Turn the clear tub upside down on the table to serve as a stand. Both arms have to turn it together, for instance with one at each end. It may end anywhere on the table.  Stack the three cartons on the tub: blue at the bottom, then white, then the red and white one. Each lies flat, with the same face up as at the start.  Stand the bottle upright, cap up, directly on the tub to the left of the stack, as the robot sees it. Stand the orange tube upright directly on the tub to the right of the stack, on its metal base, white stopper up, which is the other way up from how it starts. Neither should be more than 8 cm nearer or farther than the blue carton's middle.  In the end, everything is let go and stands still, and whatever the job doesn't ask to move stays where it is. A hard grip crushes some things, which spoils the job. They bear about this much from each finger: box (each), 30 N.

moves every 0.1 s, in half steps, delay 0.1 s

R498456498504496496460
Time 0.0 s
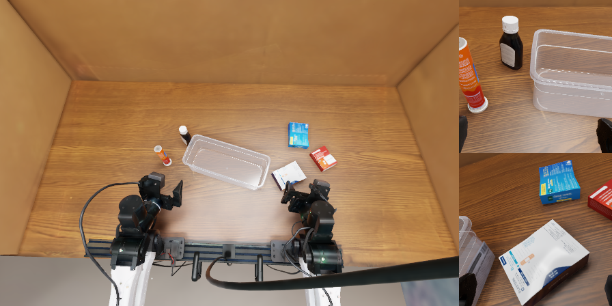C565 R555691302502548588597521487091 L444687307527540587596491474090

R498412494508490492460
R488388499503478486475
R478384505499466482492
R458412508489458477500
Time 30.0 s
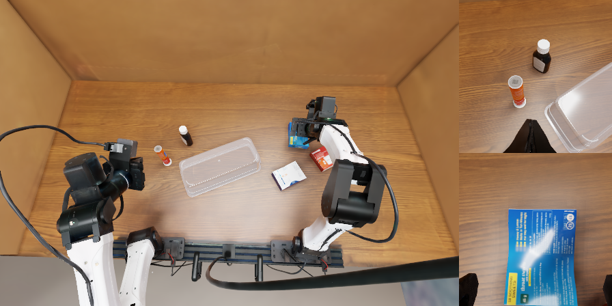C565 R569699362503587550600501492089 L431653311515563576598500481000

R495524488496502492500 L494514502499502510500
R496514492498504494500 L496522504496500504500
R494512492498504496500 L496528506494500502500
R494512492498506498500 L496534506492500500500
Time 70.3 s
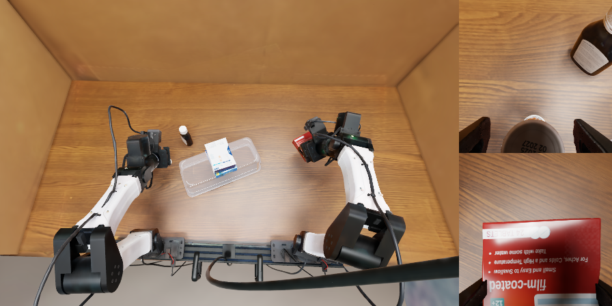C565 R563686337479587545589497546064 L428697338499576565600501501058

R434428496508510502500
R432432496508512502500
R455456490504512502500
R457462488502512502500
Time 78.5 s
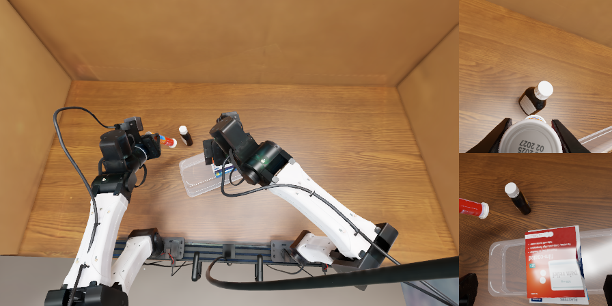C565 R488652323464574557593522530089 L434665337517554582593464505028

R520496493492528537500 L559390489526510456500
R528492492490530543500 L563416480517510451500
R532490494491532547500 L567448472507512450500
R530494490491530547500 L571452472505514448500
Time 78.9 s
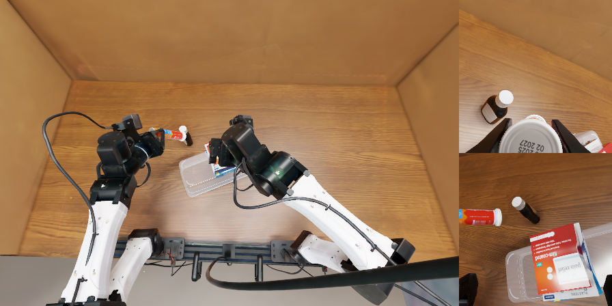C565 R493648321458565564589542515089 L443654336530541586583444498028

R527498486489528547500 L573454472505514448500
R525500483489526547500 L575448472505514448500
R523500483489526547500 L575446472503514448500
R523500483489524547500 L565452476501510450500
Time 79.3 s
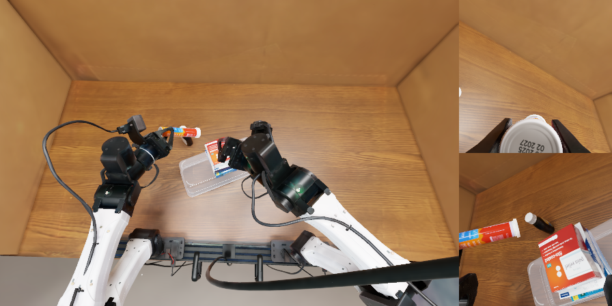C565 R499644318453554570577563503089 L454647333545528585566426489028

R521502485487522547500 L557458481499506450500
R523504485487520549500 L559480489493506452500
R523504483487518549500 L566498496485510453500
R521506483487516549500 L568504494485512453500
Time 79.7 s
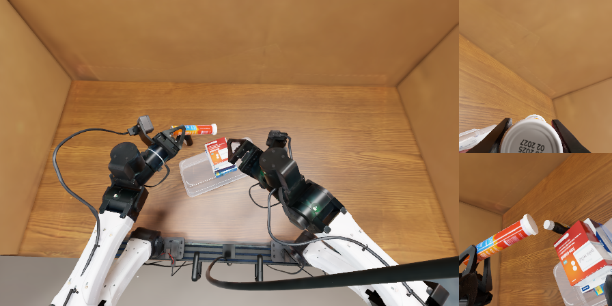C565 R504641314449542575558581494089 L465642330556514582546413484028

R521504483487514549500 L569500488485514453500
R521506485487512549500 L569500482485516455500
R521506485487512549500 L569494480489516455500
R519508487487510549500 L565500480490518457500
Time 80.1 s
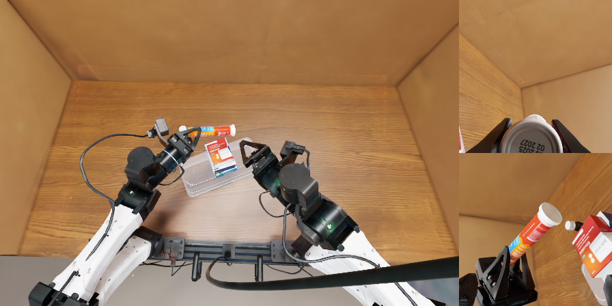C565 R509638310445528579533594489089 L478642329566502575522404483028

R517508489487508547500 L561512483486518461500
R510512495486504533500 L541514488484512473500
R496518506488500529500 L535510486487514479500
R489518515489500527500 L531502482493514480500
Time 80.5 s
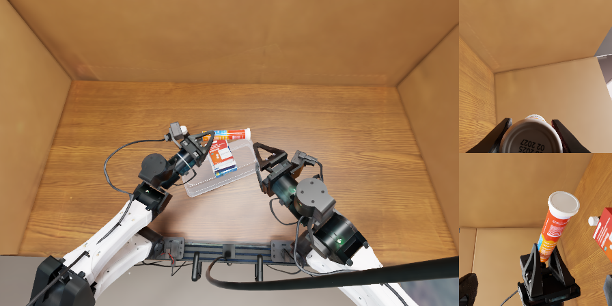C565 R512636308444517581510599487089 L486644327572495569506401487028

R489520515489500525500 L533502480495518484500
R491520515489498521500 L531508480493516488500
R489524515491498511500 L519502487498512494500
R487532513490498503500 L508496492502506498500
